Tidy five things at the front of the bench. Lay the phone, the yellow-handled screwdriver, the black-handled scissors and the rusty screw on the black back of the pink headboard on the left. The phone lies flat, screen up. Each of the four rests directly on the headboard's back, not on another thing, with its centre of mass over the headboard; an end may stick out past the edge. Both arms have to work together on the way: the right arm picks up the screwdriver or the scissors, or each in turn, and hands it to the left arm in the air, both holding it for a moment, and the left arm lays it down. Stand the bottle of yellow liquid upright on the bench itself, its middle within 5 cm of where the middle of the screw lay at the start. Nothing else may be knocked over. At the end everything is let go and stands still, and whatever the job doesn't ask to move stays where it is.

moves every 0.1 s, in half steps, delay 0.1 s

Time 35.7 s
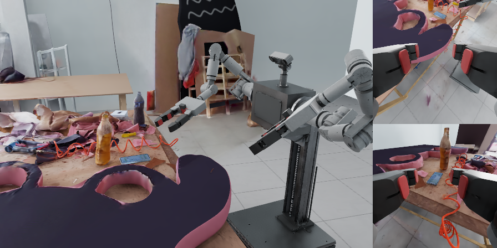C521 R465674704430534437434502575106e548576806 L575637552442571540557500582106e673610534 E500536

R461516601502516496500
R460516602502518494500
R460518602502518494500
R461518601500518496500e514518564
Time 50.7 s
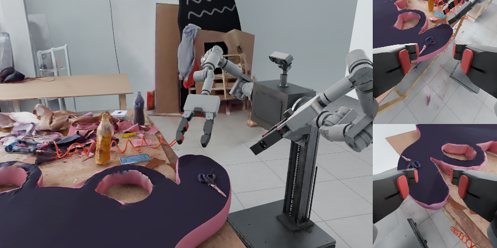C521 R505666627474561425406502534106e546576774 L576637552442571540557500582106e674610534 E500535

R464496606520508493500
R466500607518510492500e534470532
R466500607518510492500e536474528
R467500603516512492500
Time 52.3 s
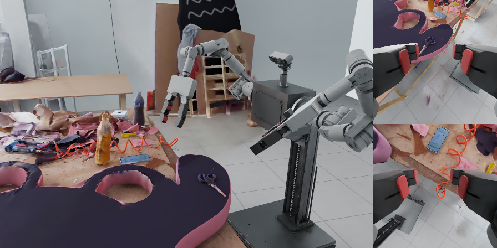C521 R474673716469589466427501568106e557568801 L576637552442571540557500582106e674610534 E500536

R467520603504520495500
R469522600504520495500
R466522601503520497500
R466522601503520497500
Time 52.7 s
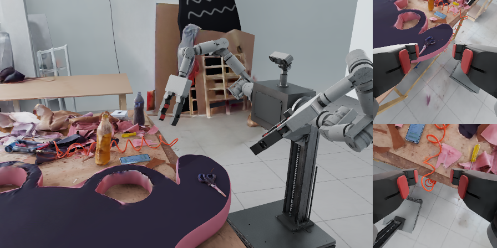C521 R467678738468591474438500578106e558569807 L576637552442571540557500582106e674610534 E500536

R466522601502520494500
R466522603502520494500
R468520603504520495500
R473520591504516495500
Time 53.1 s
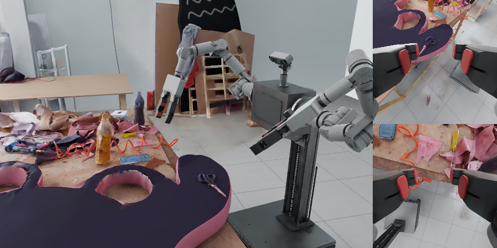C521 R459682760467592481451500587106e557571813 L576637552442571540557500582106e674610534 E500536

R477518575503514497500
R481512555503510499500
R489506537501506498500
R495504517
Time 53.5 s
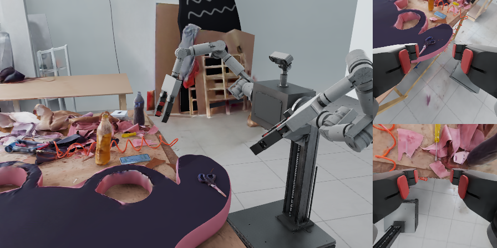C521 R455685776467594487460499591106e555573815 L576637552442571540557500582106e674610534 E500536

Re501496492
Re504494491
hold
hold
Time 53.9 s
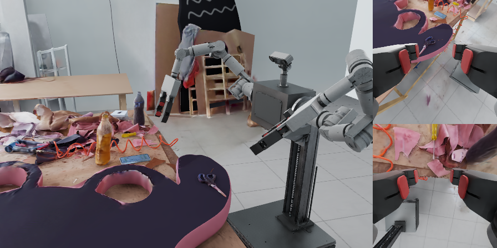C521 R455686776468594486460500592106e554574814 L576637552442571540557500582106e674610534 E500536

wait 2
R517528481505514489500
R533558462507526477500
R538570455507526473500
R536570459509524473500
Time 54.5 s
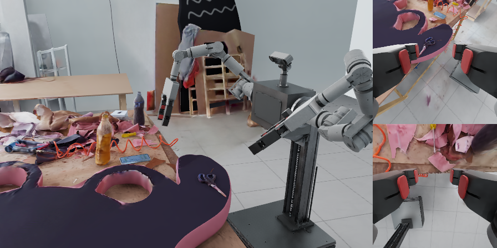C521 R459693773476597493472500596106e550575805 L574637552442571540557500582106e673610533 E500536

R522562472505516483500
R509552484501506492500
R496536490
R484522496
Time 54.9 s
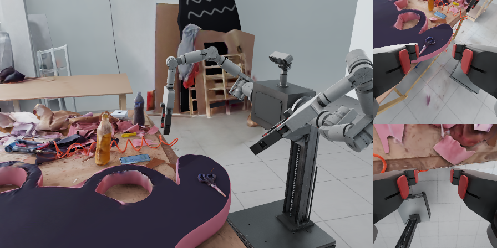C521 R462705766487599497480500598106e540581793 L576637552442571540557500582106e674610534 E500536

R481512499
R478504500
R479500504
R480500507
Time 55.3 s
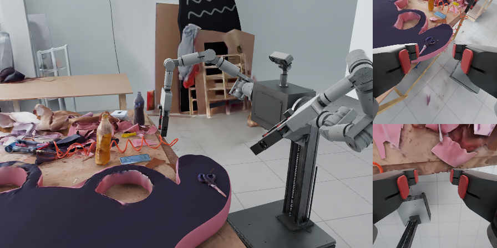C521 R457707766486599498481500598106e536584792 L576637552442571540556500583106e674610534 E500536

R480500507
R480502507
R494482508
R510462508
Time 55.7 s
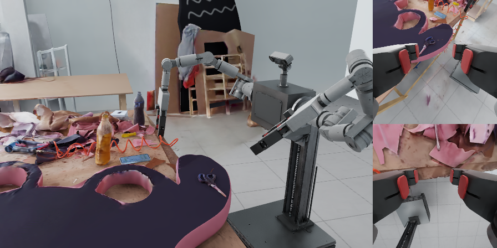C521 R454707768487599498481499598106e535586791 L576637552442571540556500583106e674610534 E500535

R510440517497488512500
R505426528493478521500
R494416534490474528500
R494414541490470533500
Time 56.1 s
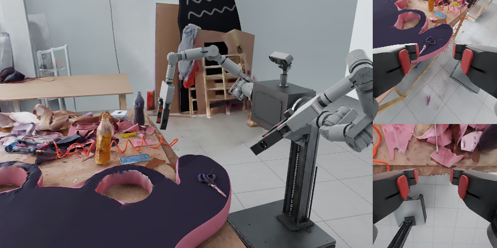C521 R455694771478597492470500595106e544578801 L576637552442571540556500583106e674610534 E500536

R497448523494482519500
R497482507498496506500
hold
hold
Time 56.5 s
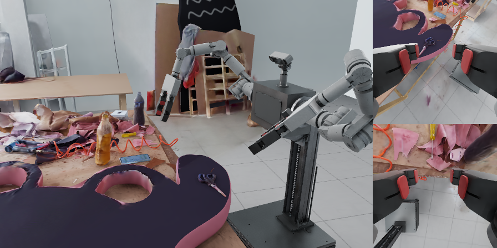C521 R455686778467594487461499592106e556573815 L574637552442571540557500582106e673610533 E500536

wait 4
B505500501
B510500501
B515500500
B518500500
B519500500
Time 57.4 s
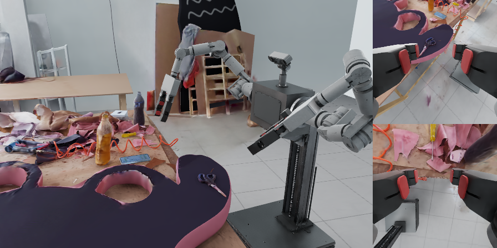C521 R453686777468594487461500592106e553573814 L572637551442571540557500582106e671610533 E500536

B519500500
B520500500
B520500500
B520500500
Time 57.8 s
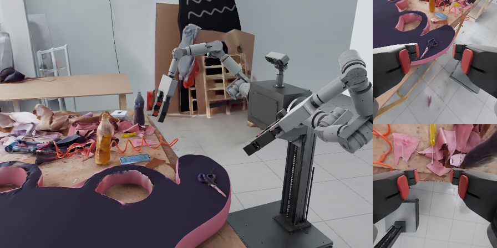C521 R449686775468594487461500592106e550573813 L568637550442571540557500582106e667610531 E500536

B520500500
B520500500
B519500500
B519500500
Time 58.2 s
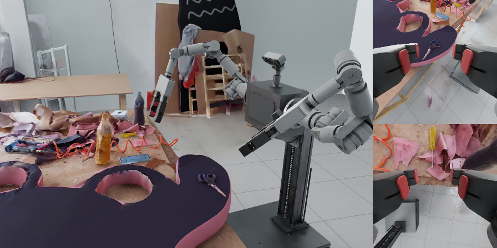C521 R444686774468594487461500592106e545573811 L564637548442571540557500582106e662610529 E500536

B519500500
B519500500
B520500500
B520500500
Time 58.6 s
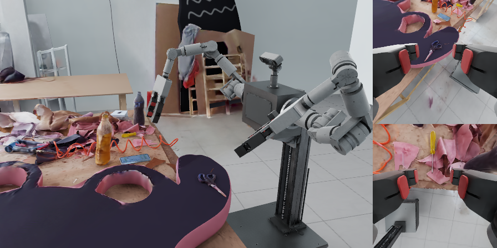C521 R440686772468594487461500592106e540573809 L559637546442571540557500582106e658610527 E500536

B520500500
B520500500
B520500500
B519500500
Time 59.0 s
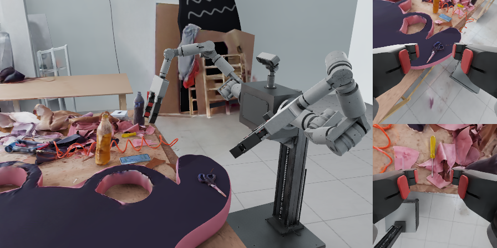C521 R435686770468594487461500592106e536573807 L555637544442571540557500582106e653610525 E500536

B519500500
B519500500
B520500500
B520500500
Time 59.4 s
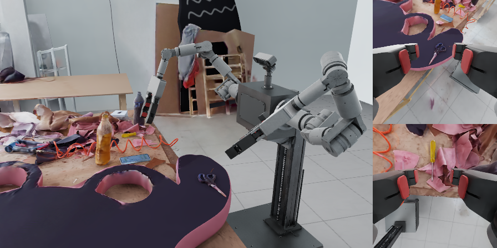C521 R431686768468594487461500592106e531573805 L550637542442571540557500582106e649610523 E500536

B520500500
B520500500
B519500500
B519500500
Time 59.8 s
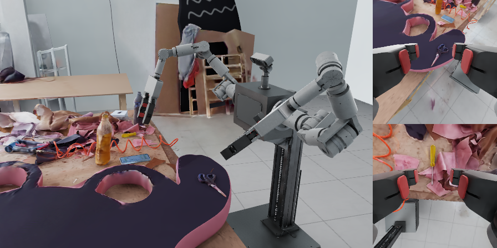C521 R426686766468594487461500592106e526573803 L545637540442571540557500582106e643610521 E500536

B519500500
B520500500
B520500500
B520500500
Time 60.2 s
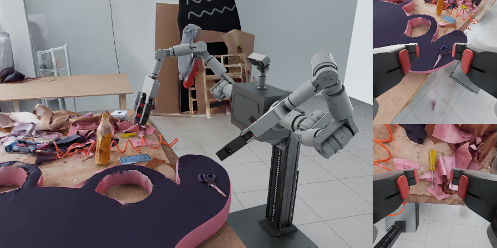C521 R421686764468594487461500592106e522573801 L540637538442571540557500582106e639610519 E500536

B520500500
B520500500
B519500500
B519500500
